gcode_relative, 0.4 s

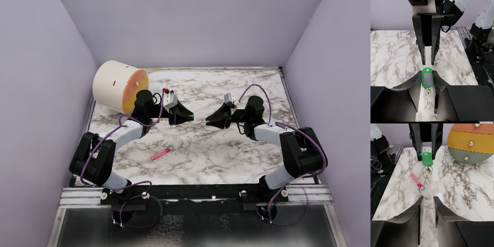R 279 -65 193, 2 100 -1, 100 -2 -2, 20. L 276 17 239, 0 -100 0, -100 0 1, 21. Camera -173 44 954, 50 -1 -87, -2 -100 0

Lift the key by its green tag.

T1 G91 G1 X6.8 Y22.3 Z2.4 A0.2 B-0.3 C6.2 S0.0
T2 G91 G1 X1.0 Y0.3 Z-1.4 A0.1 B0.3 C-6.8 S15.5
